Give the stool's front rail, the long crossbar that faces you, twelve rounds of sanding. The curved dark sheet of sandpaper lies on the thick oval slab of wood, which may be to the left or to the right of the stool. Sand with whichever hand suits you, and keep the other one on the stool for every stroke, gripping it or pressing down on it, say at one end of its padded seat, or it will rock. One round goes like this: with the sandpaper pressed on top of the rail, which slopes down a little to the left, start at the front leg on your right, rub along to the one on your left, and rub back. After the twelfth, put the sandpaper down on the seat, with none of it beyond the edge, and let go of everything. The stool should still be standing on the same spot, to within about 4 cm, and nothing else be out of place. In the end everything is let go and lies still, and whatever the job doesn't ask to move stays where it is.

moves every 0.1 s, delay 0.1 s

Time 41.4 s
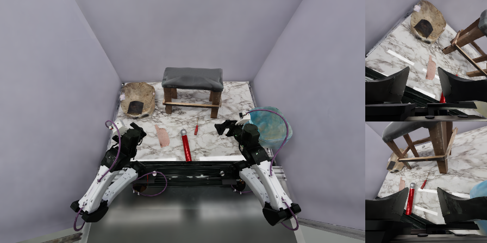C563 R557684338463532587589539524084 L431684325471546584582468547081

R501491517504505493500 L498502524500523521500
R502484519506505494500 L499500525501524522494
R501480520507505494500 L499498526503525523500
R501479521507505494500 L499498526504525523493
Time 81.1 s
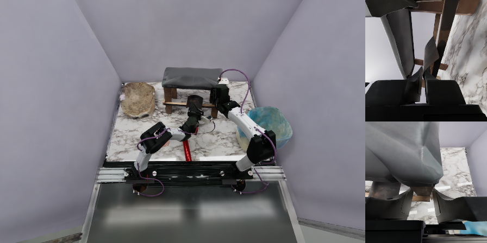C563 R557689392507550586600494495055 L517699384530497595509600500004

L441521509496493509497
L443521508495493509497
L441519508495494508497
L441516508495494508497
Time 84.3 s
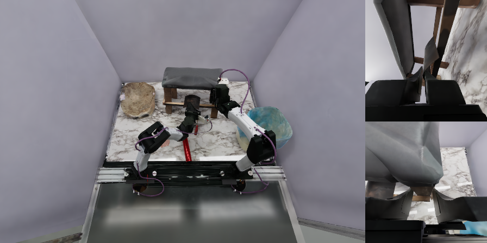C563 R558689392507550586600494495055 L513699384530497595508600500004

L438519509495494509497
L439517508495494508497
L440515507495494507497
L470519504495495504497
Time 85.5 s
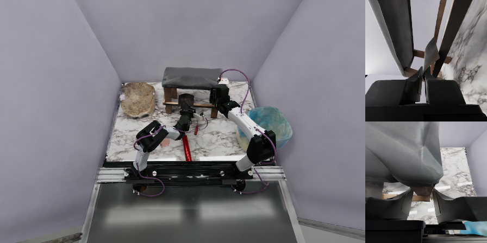C563 R557689392507550586600494495055 L505699387521495598511599502004

L555523489493502504497
L556523489494502505497
L555523489494502505497
L555520488494502504497
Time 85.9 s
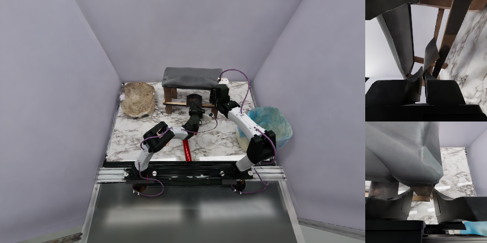C563 R557689392507550586600494495055 L521698386522496598511599501004

L553518488494502504497
L550516487495502503497
L539516489495501503497
L511503494496500503497
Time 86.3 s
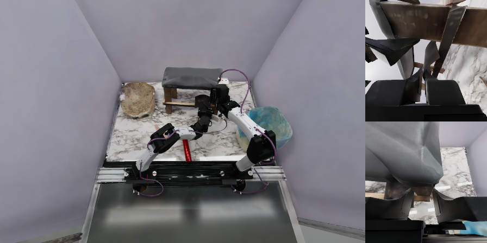C563 R557689392507550586600494495055 L535698384523498597511599500004

L489490498496500502497
L490490498497502502497
L491491498497502502497
L495492499
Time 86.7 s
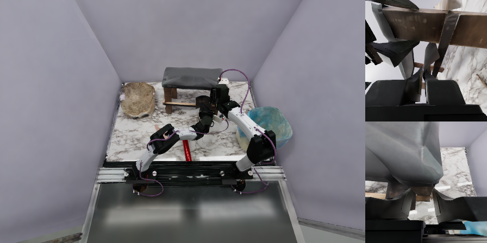C563 R557689392507550586600494495055 L536697382523501597509599497004

L496495500
L496496500
L496494500
L496492500
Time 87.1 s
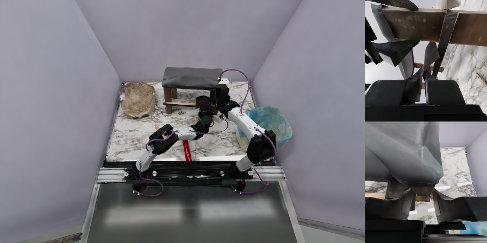C563 R557689392507550586600494495055 L535697382524503597508600495004

L497492500
L498494500
L500498500
hold
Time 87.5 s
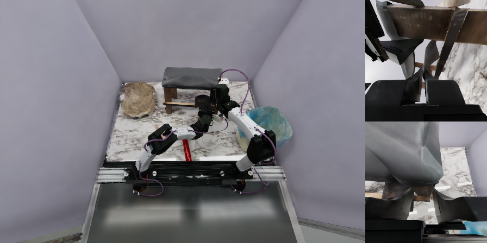C563 R557689392507550586600494495055 L534695382524502597509599496004

L501503500
L500502500
L501503500
L501502500
L501502500
L501502500
L501502500
L500502500
L503508500500502500497
L507515500501504500497
L507521499501504500497
L507527500
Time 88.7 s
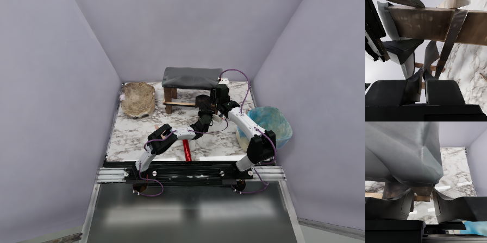C563 R557689392507550586600494495055 L535695382525501597510599496004

L491528502501501506497
L475525504501501512497
L468517504501500513497
L456518508499498513497
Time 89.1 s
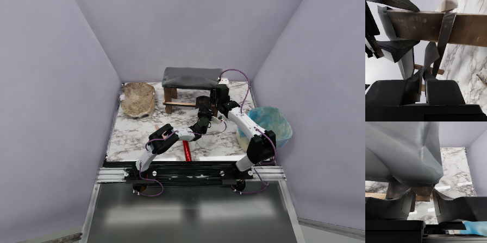C563 R557689392507550586600494495055 L535698381530498595510600499004

L447519511498495512497
L447520510497495511497
L444521511497494510497
L444521510497494510497
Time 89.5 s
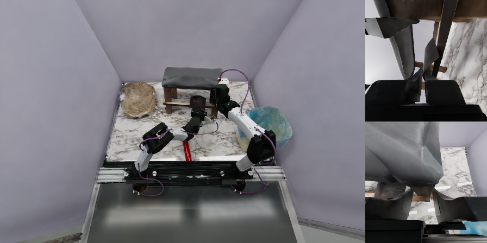C563 R557689392507550586600494495055 L523698383532498595508600500004

L447521509497495509497
L445521509496495509497
L444522509496495509497
L448522508496495509497
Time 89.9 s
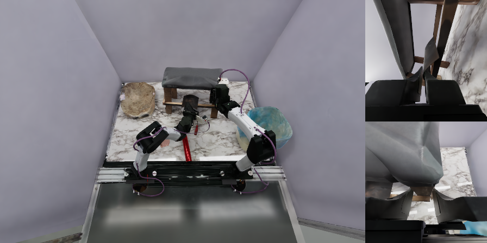C563 R557689392507550586600494495055 L510699385532497595508600501004

L446519508496495508497
L446516508495495507497
L448515507495495507497
L475519504495496504497
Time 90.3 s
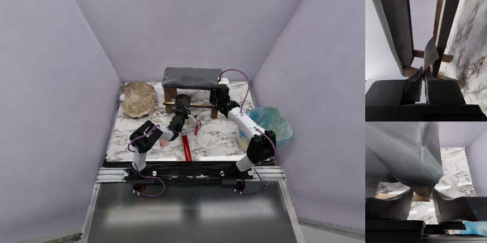C563 R557689392507550586600494495055 L496700387530497595507600501004

L507522500495497501497
L525526498495497499497
L537525497495496499497
L549523495495498501497
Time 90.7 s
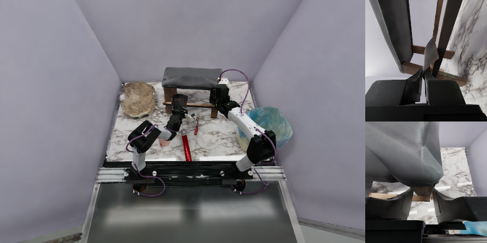C563 R557689392507550586600494495055 L493700388526497596509600501004

L556523492494501502497
L560523490493503503497
L559523490493503504497
L555523491493502504497
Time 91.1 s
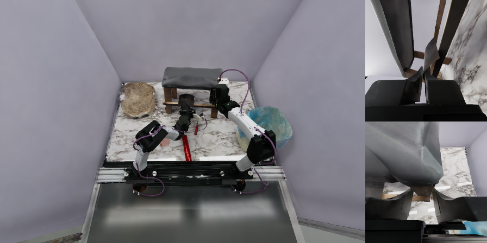C563 R557689392507550586600494495055 L507699387525495597511599502004

L556523491494501504497
L556523490494501505497
L556523490494501505497
L556520489494502504497
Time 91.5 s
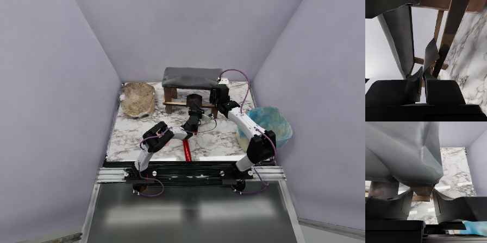C563 R557689392507550586600494495055 L521698386524496597511599501004

L555517488494502503497
L554514489495502503497
L524515492496501507497
L493516497497500512497
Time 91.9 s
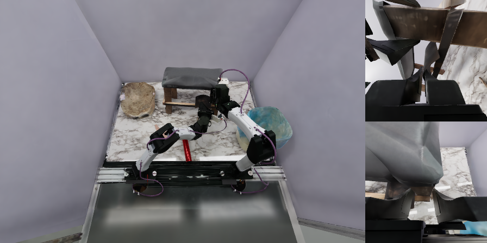C563 R557689392507550586600494495055 L535698384526497596511599500004

L476517500498501514497
L463518502497501513497
L454518505497499512497
L449519507497498511497
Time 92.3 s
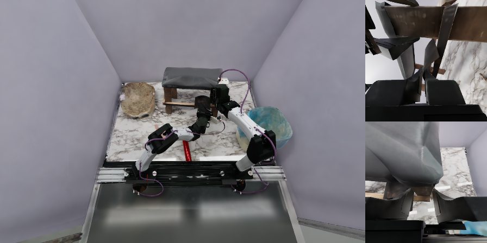C563 R558689392507550586600494495055 L532698382530498595508600499004

L445520509497496510497
L444521510497495509497
L444521510497495509497
L443521510497495509497
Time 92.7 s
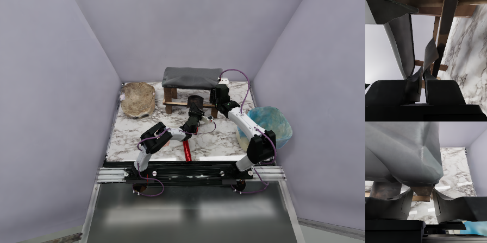C563 R558689392507550586600494495055 L519698383531498595508600500004

L441522510496495509497
L442522509496495509497
L443519508496495508497
L443517508496496507497
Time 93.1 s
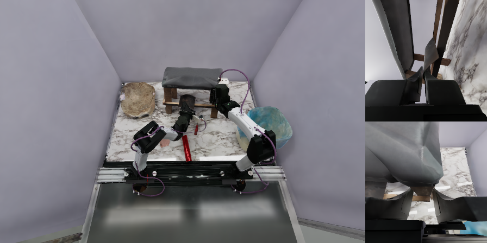C563 R558689392507550586600494495055 L506699385531497595508600500004

L444515507496496507497
L473519504495496504497
L504522500495497501497
L525526498495496499497
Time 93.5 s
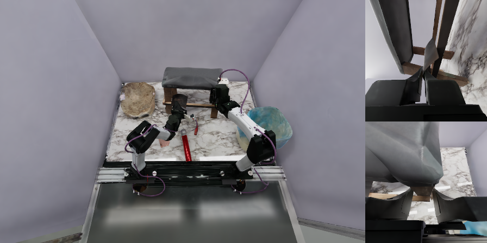C563 R557689392507550586600494495055 L493700387531498595507600500004

L536524498495496499497
L548523495495498501497
L557523491494502502497
L561523489494503503497
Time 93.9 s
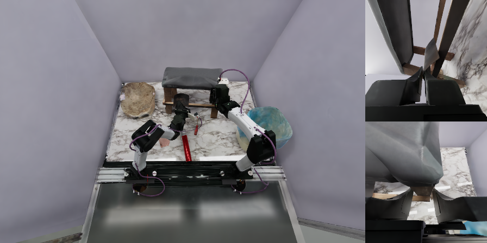C563 R557689392507550586600494495055 L497699388523496597510599502004

L560523490493503504497
L556523491493502504497
L556523491493502504497
L556523490494502504497
